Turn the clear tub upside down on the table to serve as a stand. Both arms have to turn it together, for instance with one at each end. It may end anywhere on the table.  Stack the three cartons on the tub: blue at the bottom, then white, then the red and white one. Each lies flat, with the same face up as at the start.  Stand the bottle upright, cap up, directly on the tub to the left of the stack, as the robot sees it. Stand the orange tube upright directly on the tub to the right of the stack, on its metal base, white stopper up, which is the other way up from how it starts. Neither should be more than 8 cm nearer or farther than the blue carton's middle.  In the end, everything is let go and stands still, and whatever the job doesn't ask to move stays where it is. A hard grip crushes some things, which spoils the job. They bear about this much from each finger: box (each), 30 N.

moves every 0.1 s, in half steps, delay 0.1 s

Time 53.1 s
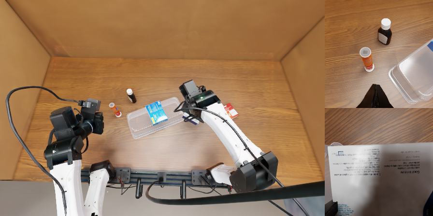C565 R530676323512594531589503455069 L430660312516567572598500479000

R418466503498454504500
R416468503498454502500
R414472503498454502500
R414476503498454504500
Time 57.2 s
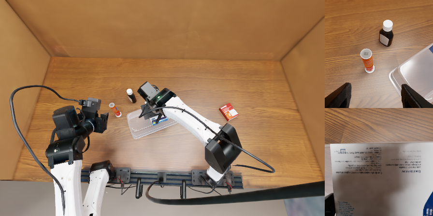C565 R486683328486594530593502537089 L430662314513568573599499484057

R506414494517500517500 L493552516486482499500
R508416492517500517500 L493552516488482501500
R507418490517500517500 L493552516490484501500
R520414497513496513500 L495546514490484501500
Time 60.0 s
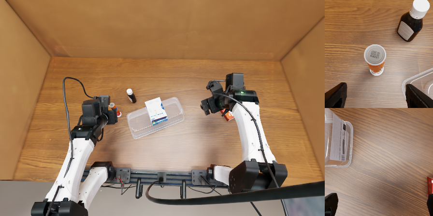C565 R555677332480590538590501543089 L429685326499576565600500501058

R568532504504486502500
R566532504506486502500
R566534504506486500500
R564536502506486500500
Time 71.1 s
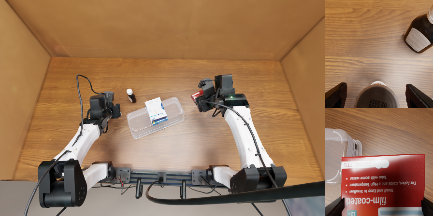C565 R541673336479585548590498543064 L428697338499576565600501501058

R431470488498508500500
R429482492494510500500
R431482492494512500500
R433484492494514498500
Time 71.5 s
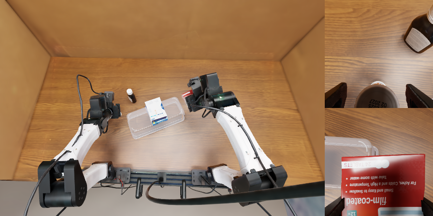C565 R526670334477586545589500545064 L428697338499576565600501501058

R433476492498514498500
R434470494500514500500
R436472494500514500500
R435476492500514500500
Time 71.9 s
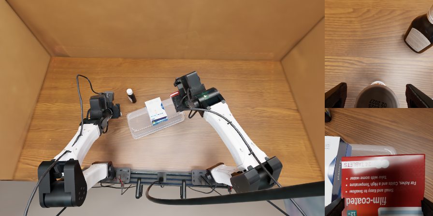C565 R512666332478587544590501544064 L428697338499576565600501501058

R433478492500514498500
R432480494500512498500
R432482496502512498500
R432486496502514500500
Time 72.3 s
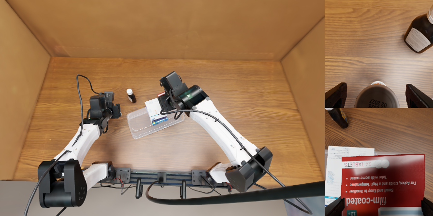C565 R497663330478587544590501543064 L428697338499576565600501501058

R434496496502514498500
R436504496502514498500
R462506500502512498500
R490524501500510496500
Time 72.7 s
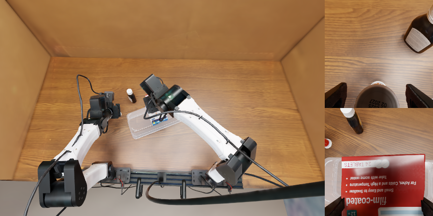C565 R484663328479587543591502541063 L428697338499576565600501501058

R508534502500510494500
R510544499500506492500
R512556493495504490500
R512552491495504490500
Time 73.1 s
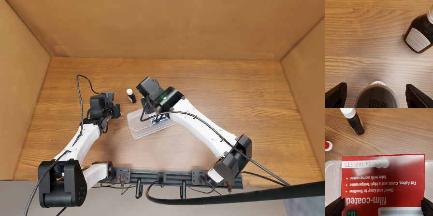C565 R484667329480587544592502539063 L428697338499576565600501501058

R512542493497504490500
R512538495497504490500
R512538497498502492500
R514538497498502492500
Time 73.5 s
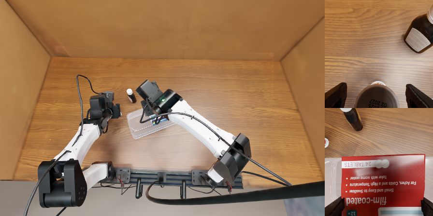C565 R484670328480588543592502538063 L428697338499576565600501501058

R514536495498502492500
R514536497500502492500
R514536497500502492500
R516532495498502492500
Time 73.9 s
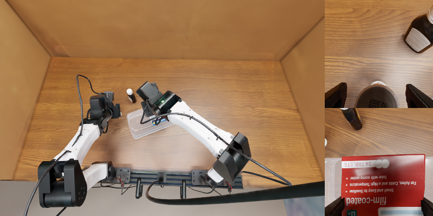C565 R484673329481588543592502538063 L428697338499576565600501501058

R516524495500502492500
R514518497500502494500
R514518495500502492500
R514516497500502494500
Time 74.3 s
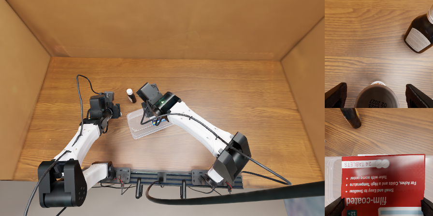C565 R484674328481588543592501538063 L428697338499576565600501501058

R514516497500502494500
R512514497
R508506500
R504500500
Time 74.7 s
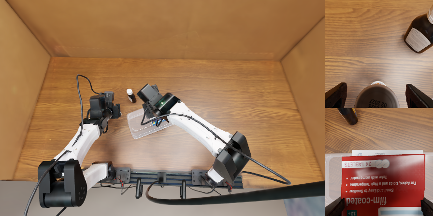C565 R485676328483589543593499538063 L428697338499576565600501501058

R504498500
hold
hold
hold
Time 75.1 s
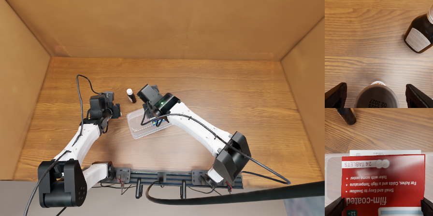C565 R485677328484589543593499537063 L428697338499576565600501501058

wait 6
R500498498500500500527 L500500500500500500495
R500498500500500500527 L502500500500500500495
R500498500500500500514 L500500500500500500492
L500500500500500500492
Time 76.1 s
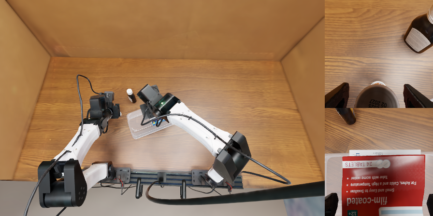C565 R485677328484589543593499537089 L428697338499576565600501501051

L500500500500500500492
L500500500500500500492
L500500500500500500492
L500500500500500500492
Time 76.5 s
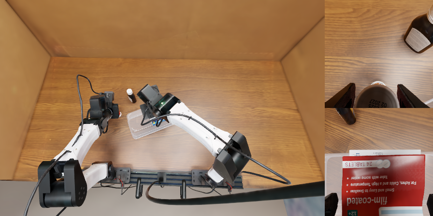C565 R485677328484589543593499537089 L428697338499576565600501501038

L500500500500500500492
L502500500500500500492
L500500500500500500492
L500500500500500500492
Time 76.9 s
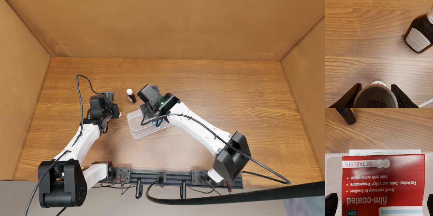C565 R485677328484589543593499537089 L428697338499576565600501501028

L500500500500500500492
L500500500500500500495
L500500500500500500495
R502468498506500508500 L500458508506500500506
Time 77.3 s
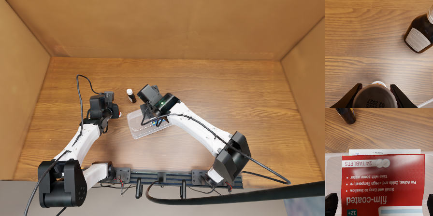C565 R486677328484589543593499537089 L428697338499576565600501501028

R506438494513500513500 L501414516512500499500
R508430494513500515500 L501384518522496491500
R508442494511500511500 L502360528535492482500
R504466496506500508500 L503366524535488476500
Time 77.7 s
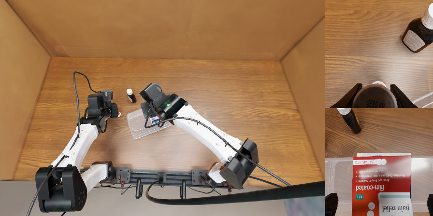C565 R487666327478584549593503538089 L428688338500574568600498502028

R504462496509500510500 L509374514532490466500
R508446494511500513500 L514376507532490460500
R501442486507506524500 L522372503534494456500
R493450482500510534500 L532372500533498454500
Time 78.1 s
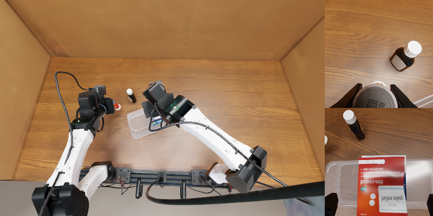C565 R488658325473580554593506537089 L430675338506564577598481507028

R493468486494518538500 L546378497531504454500
R497482488492520539500 L558382497530508456500
R503498490492520531500 L556394497526510464500
R512500491492524533500 L558392495526510462500
